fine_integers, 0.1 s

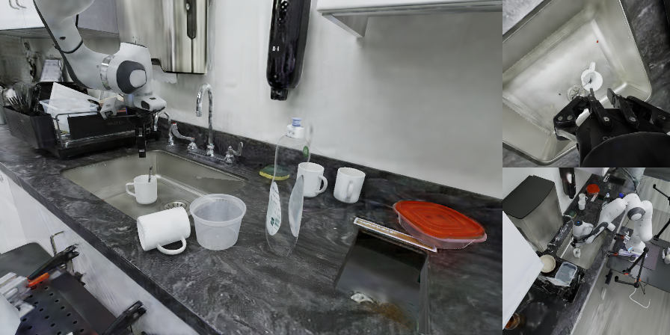R 522 304 198, 6 11 -99, 58 80 13, 33. Camera 17 -460 490, 80 49 -36, 54 -84 8
52227,30363,19838,9591,29575,1951,3298

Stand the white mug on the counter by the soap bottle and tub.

54105,32482,18837,9664,29800,940,3281
